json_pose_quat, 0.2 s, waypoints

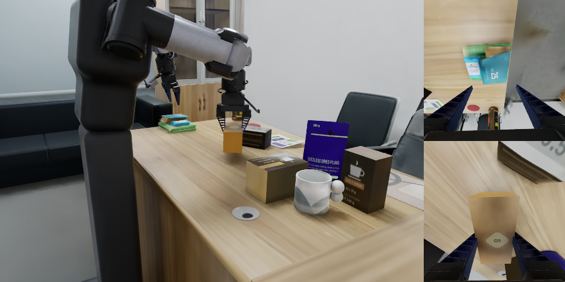R 406 -46 98, 0 0 -100, 84 -55 0, 65. L 376 478 136, 14 -1 -99, 0 100 -1, 103. Camera -227 -1045 427, 45 84 -29, 88 -48 0
{"right": {"position": [0.406, -0.046, 0.098], "rotation": [0.000, 0.880, 0.474, -0.002], "gripper": 0.065}, "left": {"position": [0.376, 0.478, 0.136], "rotation": [0.070, -0.001, 0.998, -0.004], "gripper": 0.103}}

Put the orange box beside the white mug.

{"right": {"position": [0.407, -0.045, 0.100], "rotation": [0.001, 0.880, 0.474, 0.000], "gripper": 0.047}}
